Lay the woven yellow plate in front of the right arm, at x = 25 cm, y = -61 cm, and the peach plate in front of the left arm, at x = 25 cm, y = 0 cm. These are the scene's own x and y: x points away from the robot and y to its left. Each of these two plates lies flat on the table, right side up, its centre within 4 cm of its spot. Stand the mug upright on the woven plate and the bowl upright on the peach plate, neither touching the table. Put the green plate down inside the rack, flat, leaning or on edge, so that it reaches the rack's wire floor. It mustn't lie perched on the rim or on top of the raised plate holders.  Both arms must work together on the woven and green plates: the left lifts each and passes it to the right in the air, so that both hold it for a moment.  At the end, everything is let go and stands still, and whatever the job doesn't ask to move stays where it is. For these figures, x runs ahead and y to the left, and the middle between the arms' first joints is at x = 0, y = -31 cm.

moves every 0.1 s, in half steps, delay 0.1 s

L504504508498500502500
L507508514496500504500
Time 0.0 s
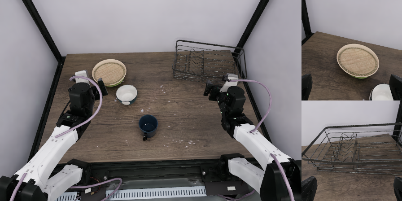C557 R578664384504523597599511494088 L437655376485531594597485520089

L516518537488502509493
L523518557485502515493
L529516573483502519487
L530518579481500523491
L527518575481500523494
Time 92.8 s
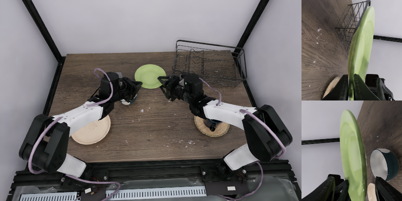C557 R512666386431529566521596480045 L491668384567537565524407528005

R498514502500498500492 L498484500506500498496
R498512502500500500495 L496484500506500498496
R500506502502500502461 L496482500506500498496
R500504498500500500464 L496484500506500498496
R500506496500498500481 L498482500506500498496
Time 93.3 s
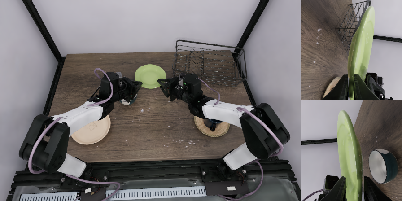C557 R511668386431530566521595479013 L490668385567536565524407527005

R500500496500498502494 L498488496
R500500496500498502494 L498488498
R502502496500498500494 L498488498
R502500496 L498488498
L498488498
L498488498
L498488496
L498488498504502498536
L498490498504502498536
L498490498504502498529
hold
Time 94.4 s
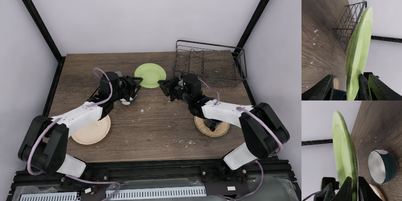C557 R511669387431530566521595479007 L490666385567534566523406525040

L502504496
L502504496
L500504496
L492502490
L485498481
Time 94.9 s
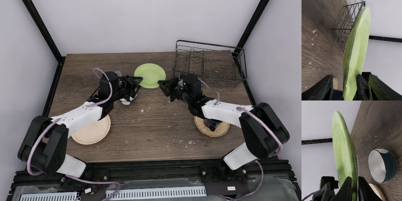C557 R511669386431530566521595479007 L490665385567534566523406525040

R510500502500502500494 L466492462496502502500
R520498509498506500494 L448490448494502506500
R543492522496510498494 L438508455481500517500
R568488535492518498494 L442532465469500527500
R588486546490522496494 L457558480458502534500
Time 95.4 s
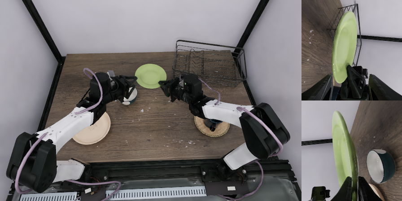C557 R514669387432531566522595477007 L483658379566532568523405523040

R592482548488522495494 L468568491454504536500
R586478548488520495494 L472566495456504534500
R556476535492514498494 L478566493465504526500
R554470535494512496494 L476568493465502526500
R558472535494514496494 L474564493465502528500
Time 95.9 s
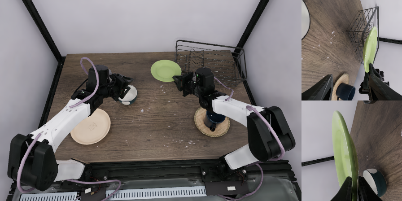C557 R530670395443539572520592467007 L479661378560552561536415538040

R578468546492518496494 L472554503465500530500
R564468541496516496494 L472546503471498527500
R564472537494514496494 L468552499469498527505
R562476537492514494494 L466556494467498528505
R578476544490516494494 L464556500464498532500
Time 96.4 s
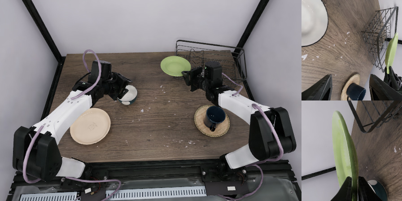C557 R542667401451543576518590460007 L477665379554566553545425548043

R564480539492514494494 L470550499471498527500
R564490539490514494494 L466552494469498529500
R564504539484514493494 L464554490467498528500
R580506548482518493494 L462552496464498532500
R568502541486514493494 L466548494469498527500
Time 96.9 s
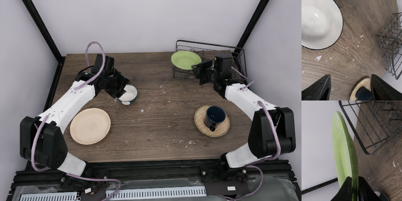C557 R554663408460547579515588455006 L475668381545577544553437556045

R566500537486514493494 L462550490467498528500
R566500537486514493494 L461550488465498528500
R580498546484518491494 L460548492462498532500
R568500539486516493494 L464546490469498527500
R570504537486516493494 L461550484465500528500
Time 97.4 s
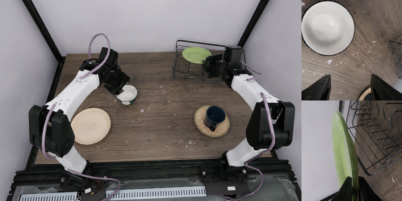C557 R567661415469552580512585449006 L473671384535587535559450564045

R572506535484516493494 L459550480463500530500
R588504544482520491494 L459548486460500532500
R574502537486518491494 L463546484467498528500
R575504533484518491494 L459552476465498528500
R577508532482518491494 L457550474463498530500
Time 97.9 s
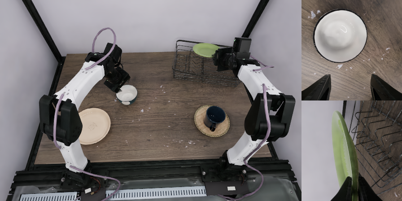C557 R580659422478557579509582443006 L470675385525594525563465569045

R590504542482522491494 L459548482460500532500
R577506534484518493494 L463546480465500528500
R579514530482520493494 L463552474465500526506
R579520530480520493494 L464554466467500525506
R590518538478522493494 L465554472469502523500
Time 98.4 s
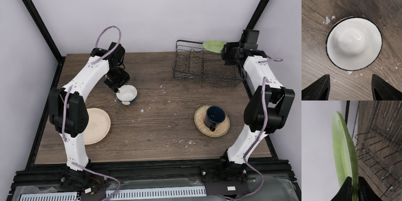C557 R592658429487562577505578438006 L467679386514598514565480573049

R577520528482518493494 L471548477473502521500
R563550517478514493494 L475544477477502517500
R546578508472512493494 L477538477481502513500
R539592514472510495494 L479534477483502511500
R533604514472508495494 L479534475483502511500
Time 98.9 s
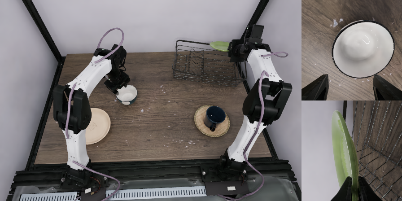C557 R602663434495569572501572431006 L465683386509599509566487574050

R528606505474506495494 L479534475483502511500
R524582501480504495494 L481532477483502511500
R520572501484504495494 L481530479484502509500
R518568501486504495494 L483530479486502509500
R518562501488504495494 L483530479484502509500
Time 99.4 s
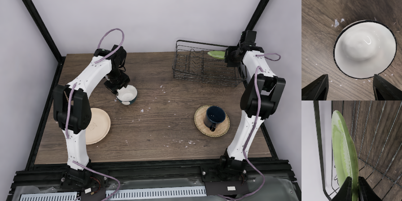C557 R603676436496576565501565424006 L465684385509599508566488574050

R516564501488504495494 L483530479486502509500
R516562501490502496494 L483530479484502509500
R516552501492502496494 L483530479484502509500
R514552501492502496494 L483530477484502509500
R514550503492504496494 L481530477484502509500
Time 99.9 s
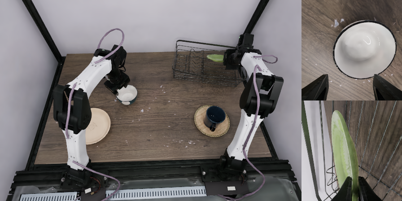C557 R604682436496578562500562422006 L465684386509599508566488574050

R514550503494504496494 L481530479484502509500
R514550501494504496494 L481530479484502509500
R512550501492502496494 L483530479484502509500
R512548503494502496494 L483530477484502509500
R512544503494502496494 L483530477484502509500
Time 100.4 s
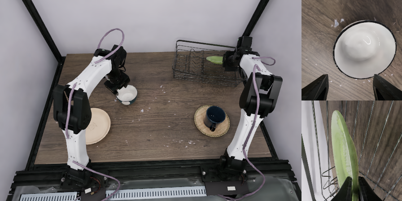C557 R604686436497578562501562422006 L465684386509599508566488574050

R512540503494502496494 L483530477484502509500
R512536501494502498494 L481530477484502509500
R512532501494502498494 L481530479484502509500
R510532498494502498494 L483528479484502509500
R510532498492502498494 L483528479486500509500
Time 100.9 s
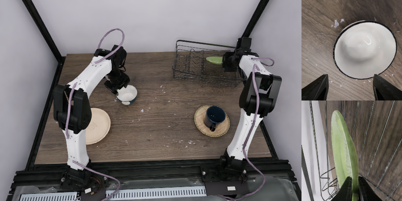C557 R604687437497578563501563422006 L465684386509599508566488574050

R510532496492502498494 L483526479486500509500
R510532496492502498494 L483524479486500509500
R510530496492502498494 L483522479486500507500
R510530496492502498494 L485522477486500507500
R510532496492502498494 L485522477486500507500
R510532496492502498494 L485522477486500507500
R510530496492502498494 L485522477486500507500
R510530496492502498494 L485522477486500507500
R510530496492502498494 L485522479486500507500
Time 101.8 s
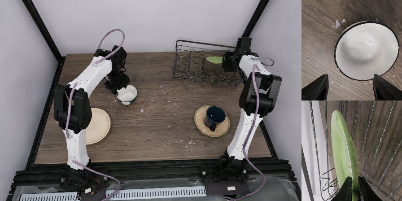C557 R604687437497578563501563422006 L465685385507599507566490574050

R510532496492502498494 L489518485490500506500
R510530496492502498494 L492510492494500504500
R510528496494502498494 L494504496
R510522496494502498494 L494500498
R510518496496502496494 L494500498
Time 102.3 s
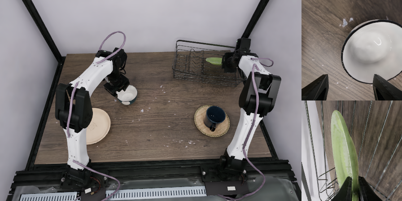C557 R604689437497579562501562421006 L464688383505600502567495574050

R510518496496502496494 L494500498
R510518498496502496494 L496500498
R510518498496502498494 L496500498
R510516498 L496500498
R510516498 L496500498
R510516498 L496500498
R508520498 L496500498
R508524498 L496500498
R508524498 L494510498
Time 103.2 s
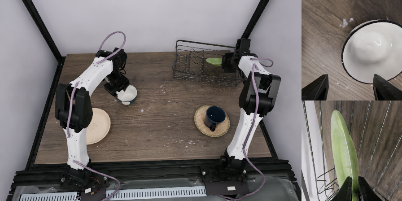C557 R604690437497579561501561421006 L464688383505600502567495574050

R508522498 L492520496
R508518498498502498514 L490542494
R508514498498502498511 L492554500
R508516498492502498511 L498556510508500496492
R506520496486502497500 L503548520512500497492
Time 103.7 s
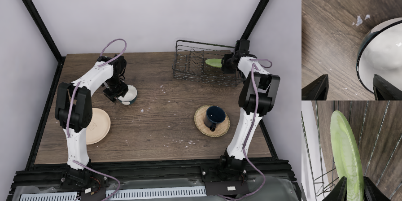C557 R605692437498579561501561421017 L461697378503600495567502575049

R506528494474502499500 L507534528516500495492
R504528492464502498500 L507526528514500495500
R503510484464502498500 L507514526512500497500
R499498468468500499500 L507502524512500497500
R496486454472500499500 L505498522510500496500
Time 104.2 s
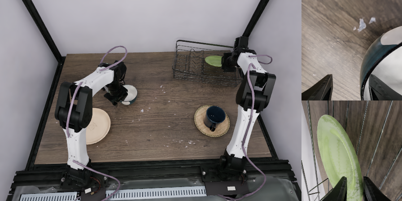C557 R606694439499585553500553415018 L461703379503600498567499574041

R494474454480500499500 L505500518508500498500
R494452464486500499500 L503498514506500498500
R495432470490500500500 L503498514506500498500
R497400468504500498500 L503498514
R498388462514500499500 L503498514
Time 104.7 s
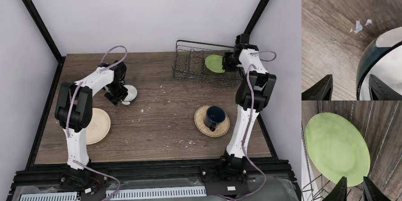C557 R606692435498589545500545411018 L461703380504600499567498574041

R496402454514500499500 L503498514
R498398454522500499500 L503498514
R504400466528500499500 L503498514
R503416468528500499500 L503498512
R503428478524500501500 L504498510
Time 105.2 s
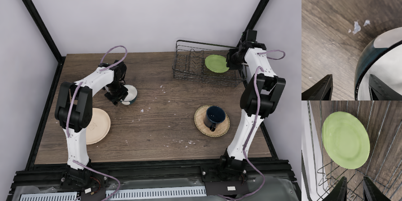C557 R606678428500585553501553415018 L461703380504600500567497574041

R501436484522500501500 L502498506
R499442486520498501500 L502498504
R499450484518498501500
R499448484516500501500
R499446486516500501500
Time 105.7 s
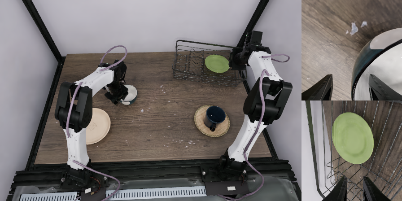C557 R606673426500580560500560420018 L462703381504600501567496574041

R499450488514500501500
R499454486514500501500
R499456484512500501500
R499460484510500500500
R499462488510500500500
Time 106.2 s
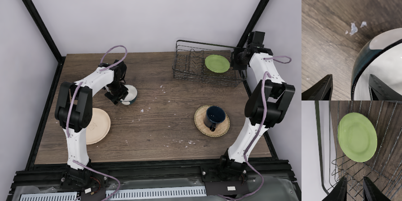C557 R606669425500577564501564423018 L462703381504600501567496574041

R498464490508500502500
R498470490506500502500
R498470490506500502500
R498470490506500502500
R498470490
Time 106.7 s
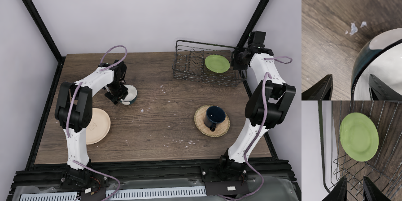C557 R606668424500576565501565424018 L462703381504600501567496574041

R498472490
R500472490
R500472490
R498472490
R498472490
R498472490
R498472490
R498472490
R498472490
R498474490
R498480492
R498492494
R498506496
